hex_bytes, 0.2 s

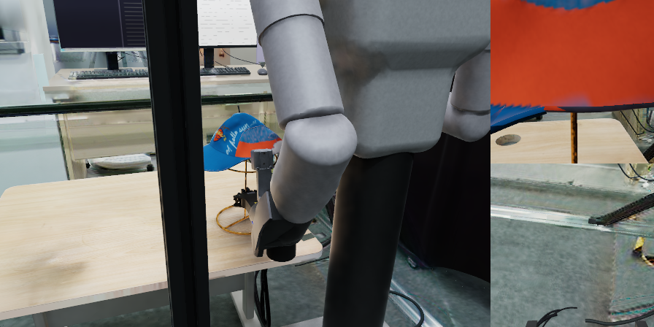R 283 352 1281, -35 59 73, 90 0 43, 70. L 3 431 885, -25 10 96, 97 0 25, 4. Camera 513, 0 37 93, 100 -1 0

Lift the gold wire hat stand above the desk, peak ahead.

80080080080080080000082480A80C7F57FB7FDFFF
